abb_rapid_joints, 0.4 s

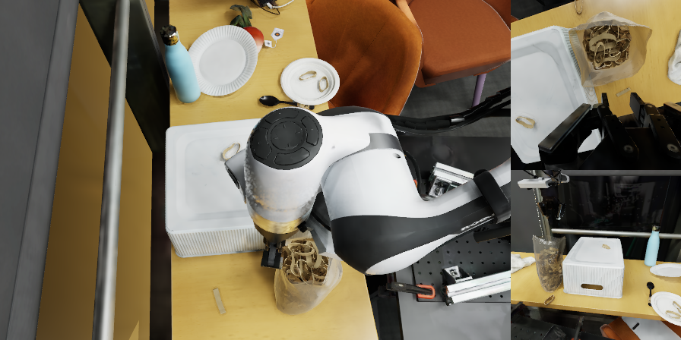R joints 4 17 8 -101 -3 119 20, 625 125 299, 0 0 -100, 10 99 0, 37. Camera 640 332 985, 4 -44 -90, -100 -6 -1
MoveAbsJ [4.1,17.2,8.2,-101.2,-3.1,118.6,19.5], vmax, fine, tool0;
g_MoveTo 36.8;

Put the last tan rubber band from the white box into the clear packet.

MoveAbsJ [0.8,22.6,6.5,-94.7,-2.4,117.3,2.5], vmax, fine, tool0;
g_MoveTo 36.1;
